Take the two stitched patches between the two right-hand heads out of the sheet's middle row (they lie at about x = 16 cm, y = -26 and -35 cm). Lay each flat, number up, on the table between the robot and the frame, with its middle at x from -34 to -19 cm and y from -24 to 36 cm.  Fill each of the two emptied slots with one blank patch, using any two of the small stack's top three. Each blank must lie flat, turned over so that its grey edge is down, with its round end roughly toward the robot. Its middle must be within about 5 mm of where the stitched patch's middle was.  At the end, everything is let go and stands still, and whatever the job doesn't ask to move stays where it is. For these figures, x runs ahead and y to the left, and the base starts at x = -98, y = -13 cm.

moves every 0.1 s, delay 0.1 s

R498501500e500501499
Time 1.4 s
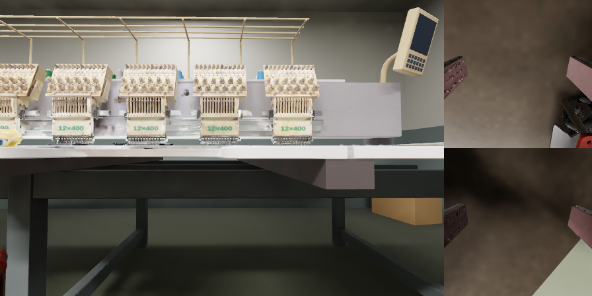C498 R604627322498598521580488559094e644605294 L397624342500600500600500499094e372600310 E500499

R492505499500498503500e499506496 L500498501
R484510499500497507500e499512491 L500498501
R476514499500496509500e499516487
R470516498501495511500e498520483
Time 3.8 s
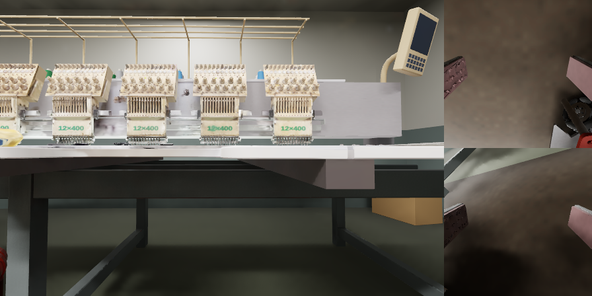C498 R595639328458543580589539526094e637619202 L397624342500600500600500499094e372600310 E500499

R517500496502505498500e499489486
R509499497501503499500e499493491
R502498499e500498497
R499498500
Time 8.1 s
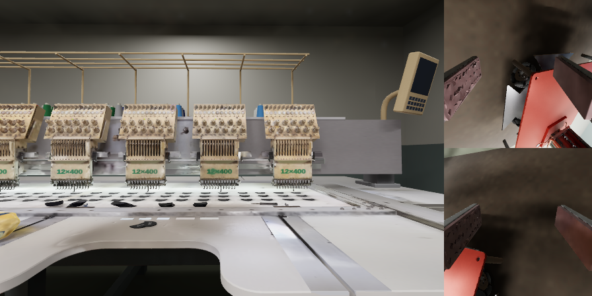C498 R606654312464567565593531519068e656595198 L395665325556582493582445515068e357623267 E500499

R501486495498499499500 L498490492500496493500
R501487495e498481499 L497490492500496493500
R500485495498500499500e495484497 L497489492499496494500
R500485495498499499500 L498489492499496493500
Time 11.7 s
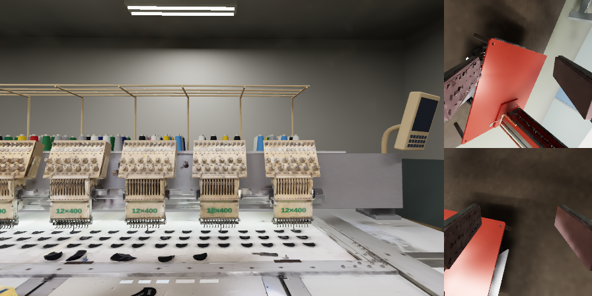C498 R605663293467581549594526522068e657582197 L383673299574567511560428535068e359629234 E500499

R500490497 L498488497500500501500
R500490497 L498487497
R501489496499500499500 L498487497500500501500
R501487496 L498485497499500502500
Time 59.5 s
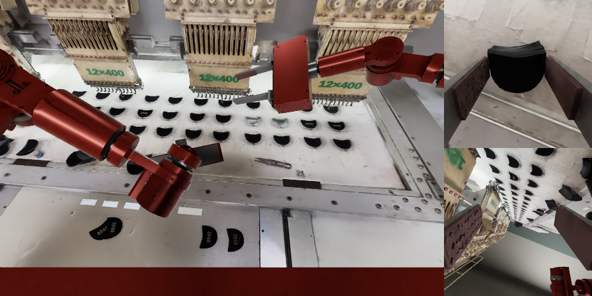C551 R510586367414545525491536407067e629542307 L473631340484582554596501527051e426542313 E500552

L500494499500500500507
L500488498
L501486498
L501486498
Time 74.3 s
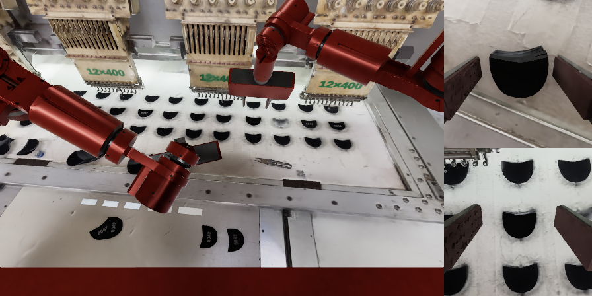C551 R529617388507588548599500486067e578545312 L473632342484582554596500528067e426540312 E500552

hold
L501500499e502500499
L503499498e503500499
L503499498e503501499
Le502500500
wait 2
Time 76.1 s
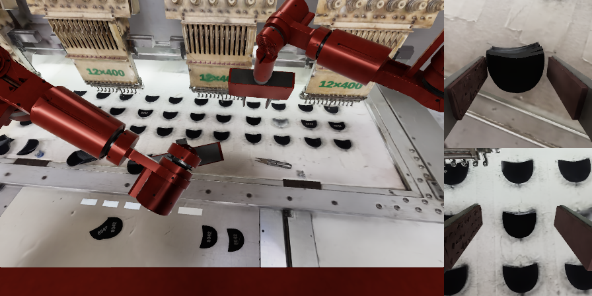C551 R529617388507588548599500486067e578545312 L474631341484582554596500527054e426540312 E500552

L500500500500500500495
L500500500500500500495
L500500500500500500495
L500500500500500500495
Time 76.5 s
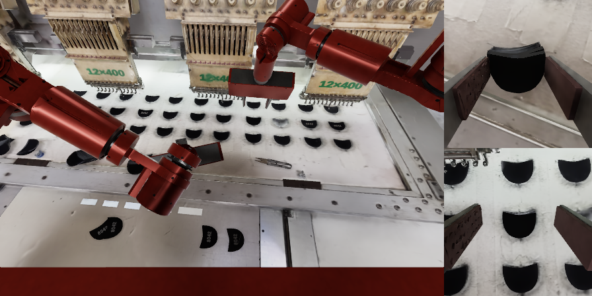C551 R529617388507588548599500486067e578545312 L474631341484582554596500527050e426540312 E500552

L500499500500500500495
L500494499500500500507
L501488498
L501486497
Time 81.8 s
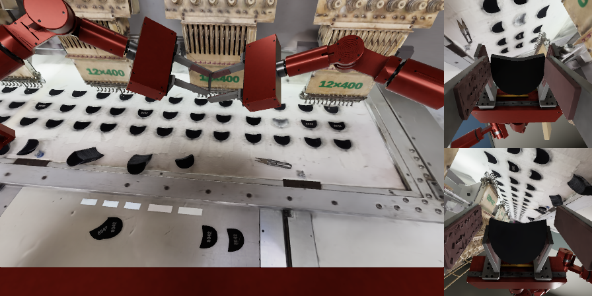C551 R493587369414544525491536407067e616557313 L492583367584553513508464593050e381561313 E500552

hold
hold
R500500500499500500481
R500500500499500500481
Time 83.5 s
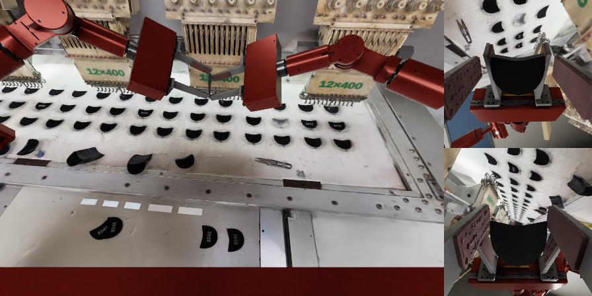C551 R494587369414545525491536407052e616557313 L492583368584553513508464593066e379561312 E500552

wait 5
L486495500e492498497
L461488500e475496491
L457487499e473496490
L478493500e487498495
L496498499
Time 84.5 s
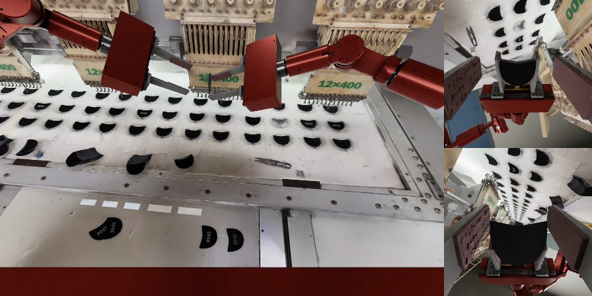C551 R494587369414545525491536407052e616557313 L479579367584553513508464593066e373560310 E500552

hold
hold
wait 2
R501502500502499498500e499499500
R504511499507496493500e498498500
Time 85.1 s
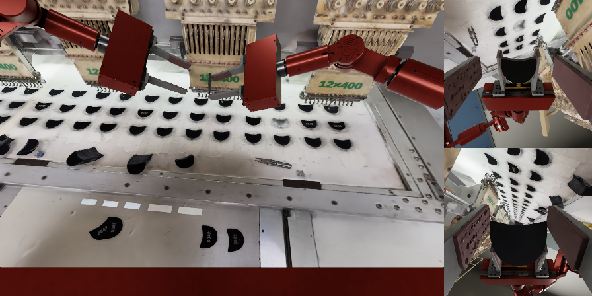C551 R494588369415546525492536407052e616557313 L479579367584553513508464593066e373560310 E500552

R509522500513492487500e497498501
R514532501517489481500e495498501
R521539503521486476500e494497501
R529543507524483472500e494497501
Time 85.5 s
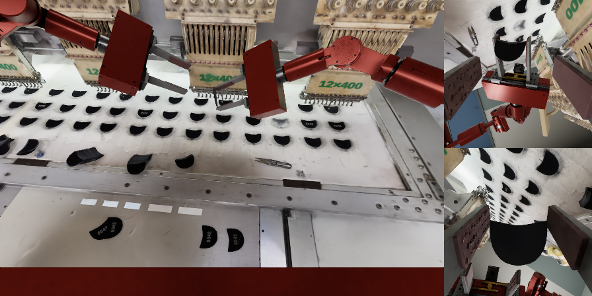C551 R500601370425561526520557420052e614557313 L479579367584553513508464593066e373560310 E500552

R538544512525481468500e493497501
R547542517524480465500e492497502
R553536521522480464500e492496502
R557529524519480464500e492496501
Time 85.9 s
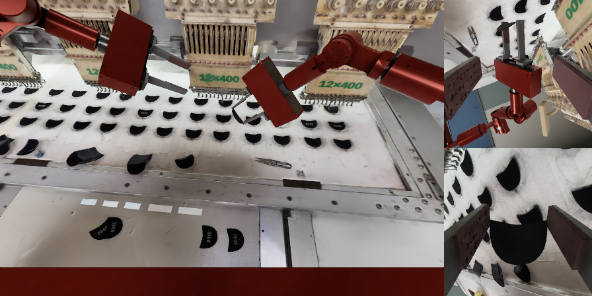C551 R520619377455583533571556457052e611555314 L479579367584553513508464593066e373560310 E500552

R559520524516482464500e492496501
R557512522513485467500e493497501
R551505520510487471500e494497501
R543500517507490475500e495498501
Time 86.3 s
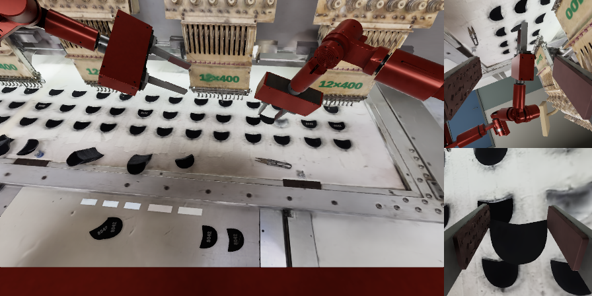C551 R545626386490589544598518487052e608554314 L479579367584553513508464593066e373560310 E500552

R532498512504493482500e496498501
R519498507502496490500e498499500
R507499502501499496500e500500500
hold
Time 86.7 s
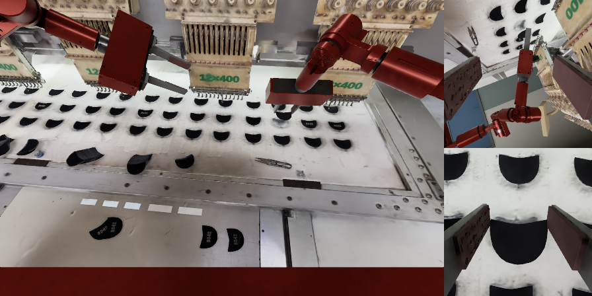C551 R555625390503588547600500494052e607554315 L479579367584553513508464593066e373560310 E500552

hold
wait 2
R498507502e498505500
R495522505e494514501
R494525504e494515501
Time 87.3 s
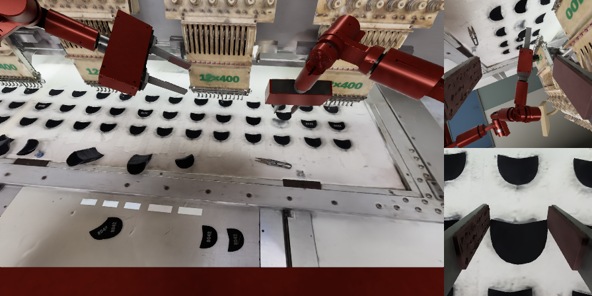C551 R554629391504588548600500493052e606555315 L479579367584553513508464593066e373560310 E500552

R497512501e498508500
R499502500
hold
hold
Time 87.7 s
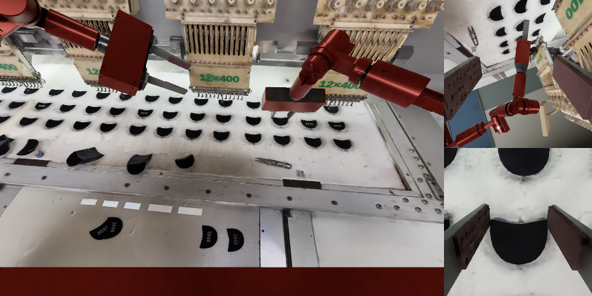C551 R553633391504588547600499494052e604558315 L479579367584553513508464593066e373560310 E500552

hold
R500500500500499500515
R500500500500499500515
R501500500500500500506
hold
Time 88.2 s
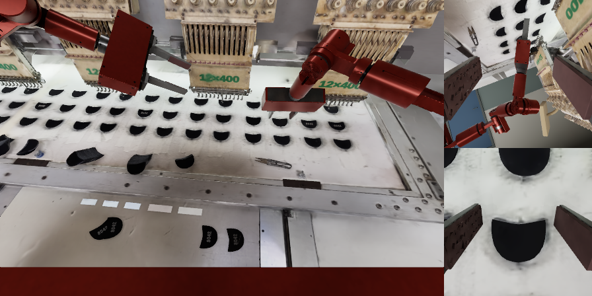C551 R553633391503588547600499494066e605557315 L479579367584553513508464593066e373560310 E500552

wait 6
R499483495e503492500
R498454486e508476499
R499449484e509473498
R500474492e505486499
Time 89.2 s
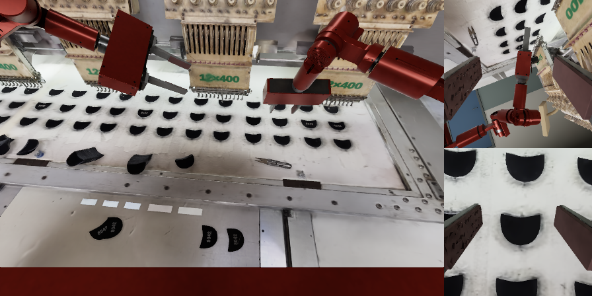C551 R551617387503588548600500495066e606553315 L479579367584553513508464593066e373560310 E500552

R501495499
hold
hold
hold
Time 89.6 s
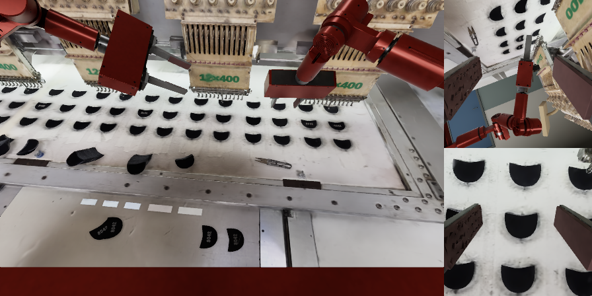C551 R551616386503588548600500495066e607550314 L479579367584553513508464593066e373560310 E500552

hold
hold
hold
hold
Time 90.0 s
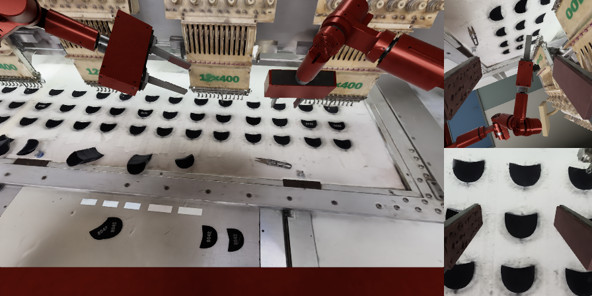C551 R551616386503588548600500495066e607550314 L479579367584553513508464593066e373560310 E500552

hold
hold
hold
hold
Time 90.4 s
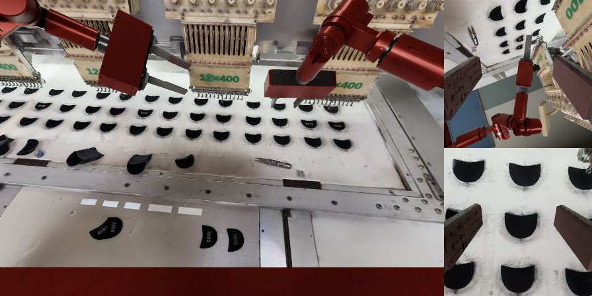C551 R551616386503588548600500495066e607550314 L479579367584553513508464593066e373560310 E500552

hold
hold
hold
hold
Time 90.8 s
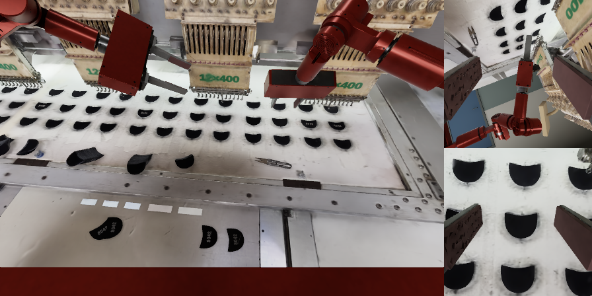C551 R551616386503588548600500495067e607550314 L479579367584553513508464593066e373560310 E500552

done
